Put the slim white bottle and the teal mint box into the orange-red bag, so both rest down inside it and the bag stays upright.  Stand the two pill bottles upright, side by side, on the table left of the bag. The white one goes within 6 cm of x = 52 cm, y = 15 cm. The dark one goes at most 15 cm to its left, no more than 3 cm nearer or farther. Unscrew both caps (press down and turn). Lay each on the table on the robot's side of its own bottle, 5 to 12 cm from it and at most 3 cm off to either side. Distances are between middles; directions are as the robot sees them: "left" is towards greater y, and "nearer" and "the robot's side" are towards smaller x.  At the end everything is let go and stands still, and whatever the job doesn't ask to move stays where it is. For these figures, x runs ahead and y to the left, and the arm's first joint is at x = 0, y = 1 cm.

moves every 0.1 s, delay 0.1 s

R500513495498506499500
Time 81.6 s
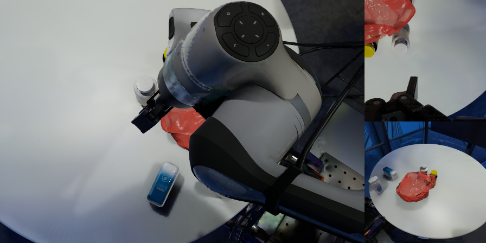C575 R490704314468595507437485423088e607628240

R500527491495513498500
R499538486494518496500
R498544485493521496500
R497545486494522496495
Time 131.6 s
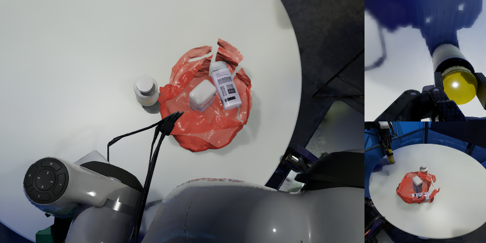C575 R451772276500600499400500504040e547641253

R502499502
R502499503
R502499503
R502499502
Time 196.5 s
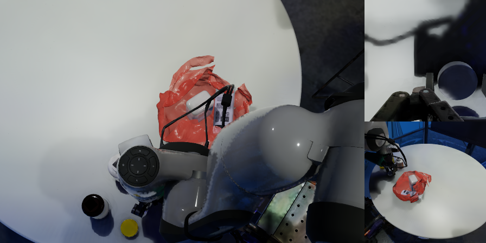C575 R483796287500600500459500409056e554641275

R501498500
R502498500
R502498500
R502498500
R502498500
R502498500
R502498500
R502498500
R502498500
R502498500
R502498500
R502498500
R502499500
R503499499
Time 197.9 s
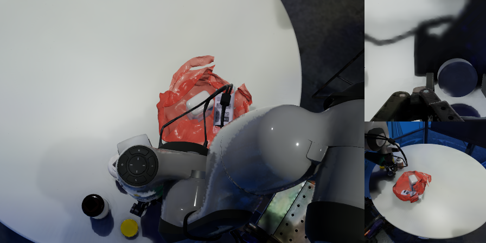C575 R482795287500600500459500409056e554641275

R502500499
hold
hold
hold
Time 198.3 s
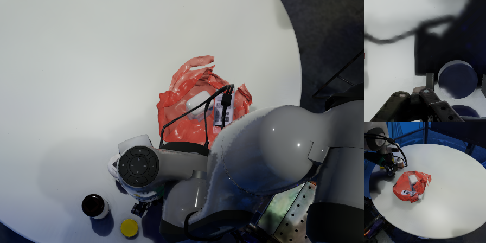C575 R483795287500600500459500409056e554641275

hold
R501486500
R502472500
R512469500499505500500
R522471501499510500500
R532483502500516500500
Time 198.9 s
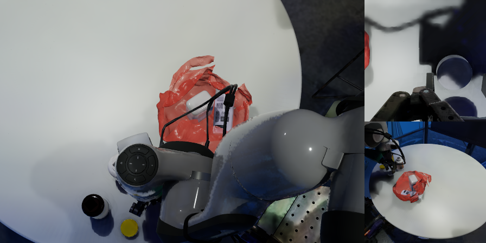C575 R483790287500600500457500410056e558638272

R536494502500521500500
R536501501499525500500
R533503501499527501500
R531504502500528502500
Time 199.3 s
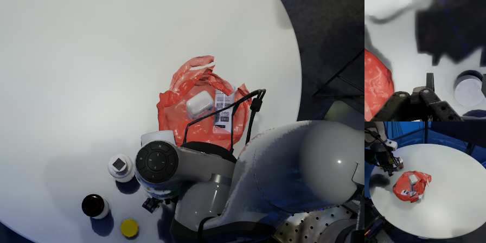C575 R494788288502600500440501420056e564634267

R530504503500529503500
R529504504500529503500
R529504504501529503500
R528504505501528502500
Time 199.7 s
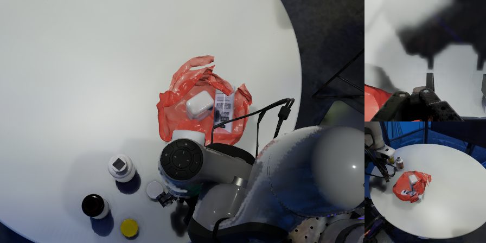C575 R504790288502600499420501440056e566633266

R528504505501528502500
R523505511501529502500
R518507516501529502500
R510507523501524502500
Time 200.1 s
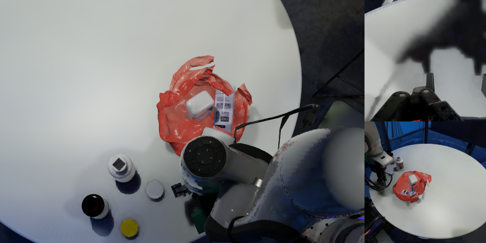C575 R513791290502600500407502464056e569632265

R504508525500518502500
R498507519500511502500
R496508517500506502500
R494508517499503502500
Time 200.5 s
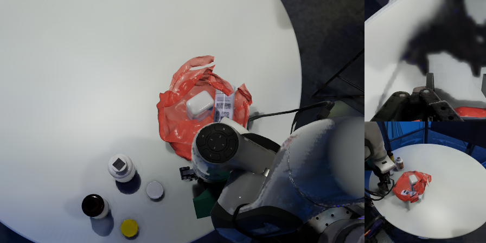C575 R517792297501600501402502481056e569632266

R492508515
R492508517
R492508517
R493508516
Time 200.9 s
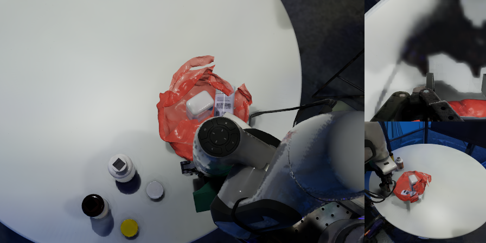C575 R517792299501600501401501483056e569632267

R494508516
R494507516
R494507514
R494507514
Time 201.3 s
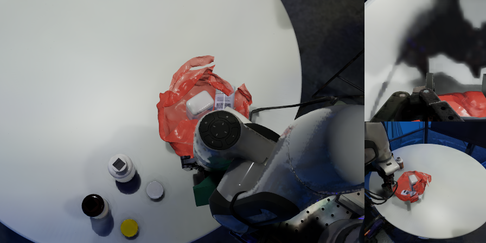C575 R517792302501600501401501483056e569632269

R495507514
R495507512
R495507510
R495507508
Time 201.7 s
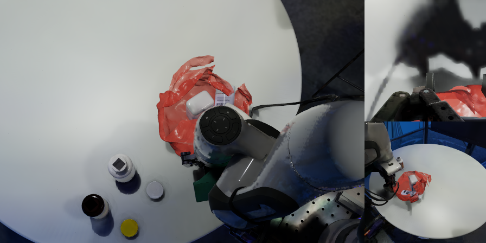C575 R517792304500600501401500483056e569633270

R495507507
R495507506
R496506504
R498504502
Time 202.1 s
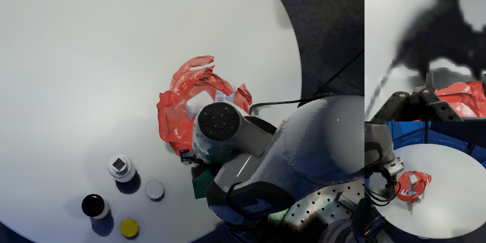C575 R516793306500600500402500483056e568633271

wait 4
R500501494
R500501491
R499501487
R499501483
R499505482
R499508482
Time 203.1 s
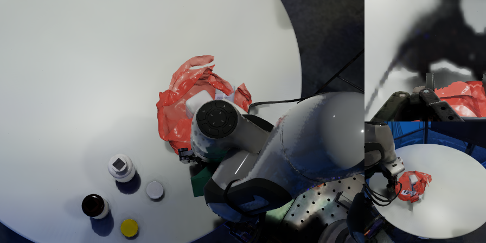C575 R515794306500600500402500482056e567634273

R500510485
R502512489
R504511494
R504509498
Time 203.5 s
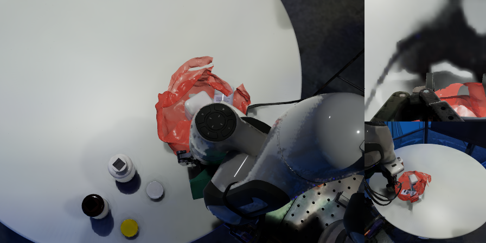C575 R514795305499600500402499482056e566634273

R504508498
R505508501
R505508504
R505508506
R505508507
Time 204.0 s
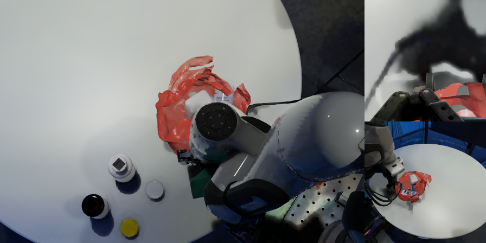C575 R514795306499600500402499482056e566635273

R506508508
R506508507
R506508505
R506508503
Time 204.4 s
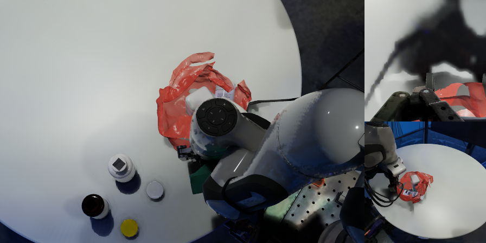C575 R514795308499600500402499483056e566635274

R506508501
R506508500
R506508500
R506508500
R506508500
R506508500
R506501501
R506494502
R506484500
R506475496
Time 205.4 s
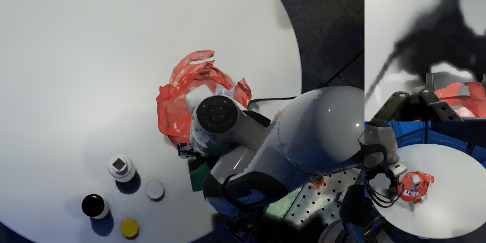C575 R514795309499600500402499483056e566635274

R505465487
R503457479
R503450476
R506446475
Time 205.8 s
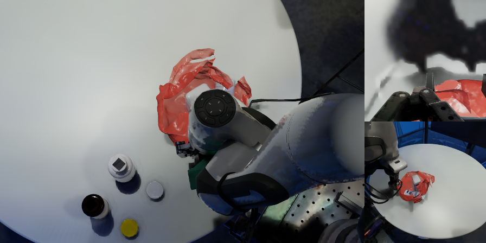C575 R513787307499600498401499483056e571632267

R510443481
R512443486
R512443489503500500513
R511444490502500500513
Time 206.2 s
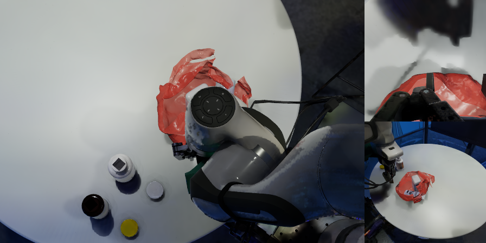C575 R512774305500600498402499483057e579628256

R511445490502500500520
R509446490502500500510
R507445491501501500519
R506445492501501500510
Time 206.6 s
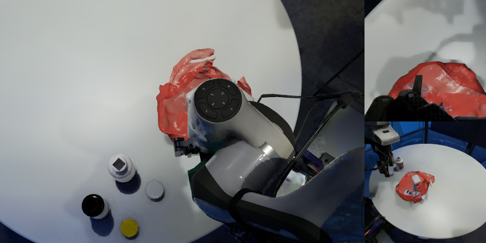C575 R514760304500600499402500482079e589627245

R505460492501501501509
R505474492
R505488491
R505494491
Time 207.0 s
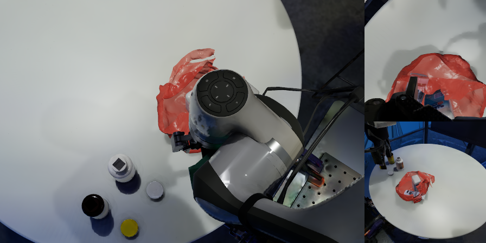C575 R514749305500600501401500483088e595628238

R505497492
R505497492
R505497493
R505497495
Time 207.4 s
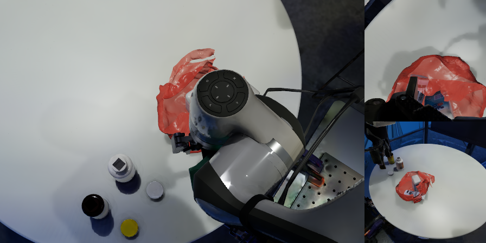C575 R514749303500600500401500483088e596628237

R504498497
R503499498
hold
hold
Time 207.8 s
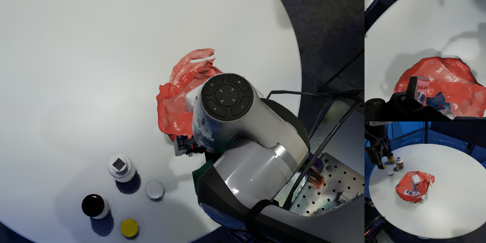C575 R515748302499600500401500483088e598628235

hold
R498501501
R498501501
R498501501
R498501501
R498501501
R498501501
R498501501
R498501501
R498501501
R498500501
R498500501
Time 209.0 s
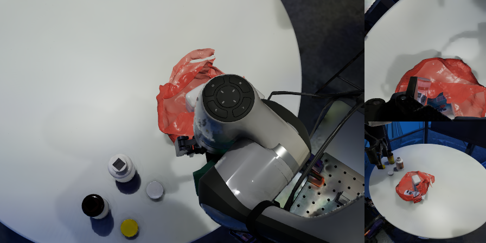C575 R516748302500600500401500483088e598628235

R498499502
R498499501
R499499501
hold
hold
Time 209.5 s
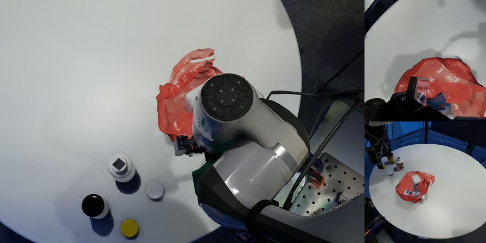C575 R515748302500600500401500483088e598628236

hold
hold
hold
hold
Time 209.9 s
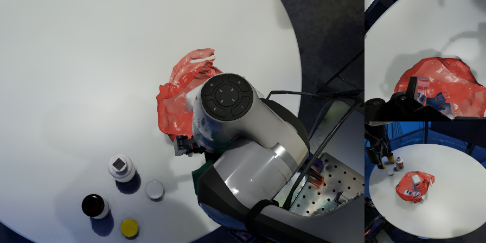C575 R515748302500600500401500483088e598628236

hold
hold
hold
hold
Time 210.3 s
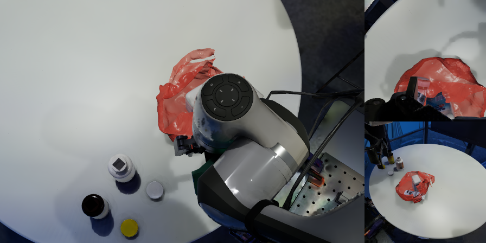C575 R515748302500600500401500483088e598628236

hold
hold
hold
hold
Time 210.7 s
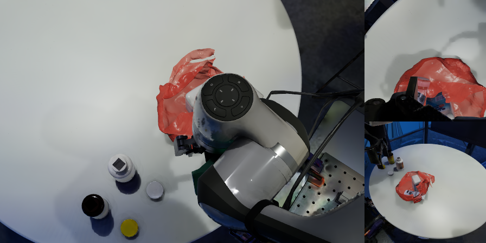C575 R515748302500600500401500483088e598628236

done
